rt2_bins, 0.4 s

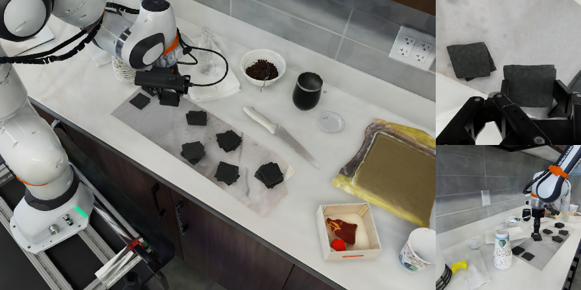R 422 50 79, 0 0 -100, -61 79 0, 54. Camera -50 -661 1043, 39 41 -82, 72 -69 0

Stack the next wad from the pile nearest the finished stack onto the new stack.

0 117 154 116 128 128 97 215
